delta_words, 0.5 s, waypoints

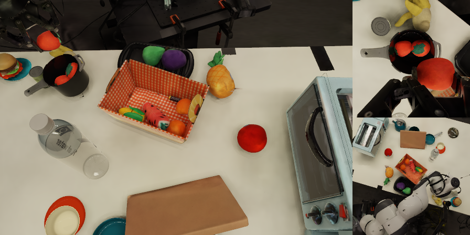R -342 437 442, 13 99 7, 84 -14 53, 51. Camera 631, -1 89 45, 100 2 0

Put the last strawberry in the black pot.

R left 17 down 80 near 7 tipnear 1 cw 3 tipright 1 close 39
